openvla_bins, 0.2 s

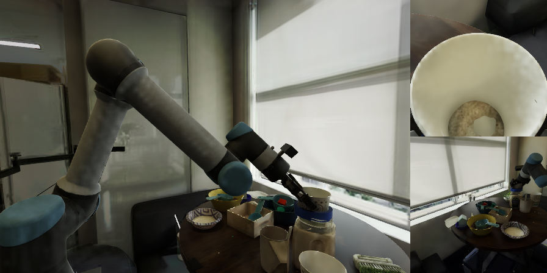R 301 186 572, 71 70 -13, -22 5 -97, 79. Camera 417, -2 -100 -6

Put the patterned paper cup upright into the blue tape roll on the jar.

128 128 128 128 128 128 255
